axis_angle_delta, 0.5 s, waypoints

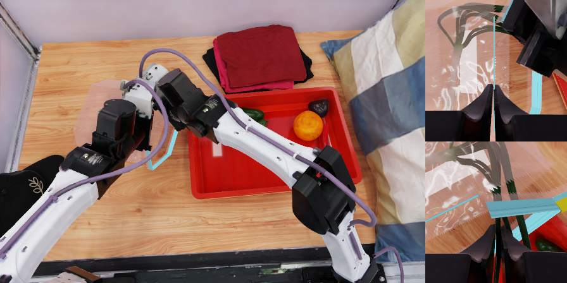R 421 99 124, 55 47 -69, 71 -69 9, 5. L 366 161 163, 77 -21 -60, -31 -95 -5, 1. Camera 11 17 866, 40 -2 -92, -5 -100 0

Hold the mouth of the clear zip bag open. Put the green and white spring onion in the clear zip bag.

right position: 0.0 0.0 0.2; rotation: 0.44 -0.43 0.79 0.5; gripper: 4.0
left position: 0.0 0.0 0.0; rotation: 0.55 -0.26 0.79 0.1; gripper: 0.0
